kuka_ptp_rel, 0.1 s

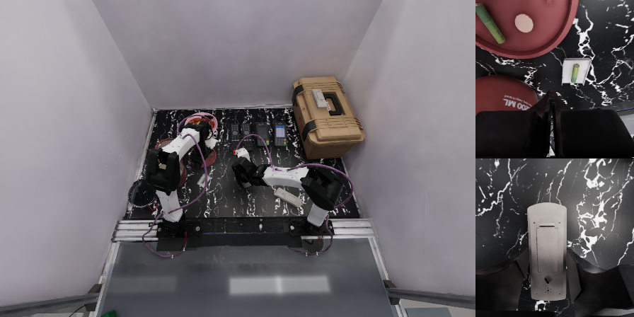R joints 57 99 56 -11 20 25, 257 3 34, 59 26 -77, 42 -91 2, 49. L joints -17 108 83 -68 -1 15, 291 227 71, -3 2 -100, -52 -85 0, 0. Camera -179 32 952, 50 0 -86, -1 -100 0

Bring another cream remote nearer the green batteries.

R: PTP_REL {A1 0.01, A2 0.49, A3 -0.55, A4 1.22, A5 -0.13, A6 -0.03}
R: GRIP(4.2)
